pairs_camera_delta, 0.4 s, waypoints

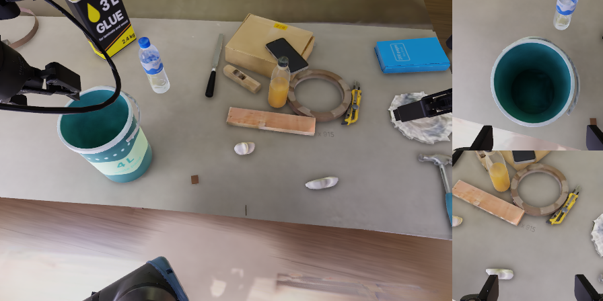R 351 -76 517, -8 5 100, 96 -27 9, 74. L -310 -92 499, -2 12 99, 99 -14 4, 88. Camera 759, -5 -49 -87

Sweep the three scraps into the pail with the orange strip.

R: position x=-62 y=-12 z=+141 rotation rx=-2.3 ry=-11.8 rz=-22.0 grip=+1 | L: position x=-22 y=+27 z=+50 rotation rx=-9.9 ry=-6.8 rz=-19.0
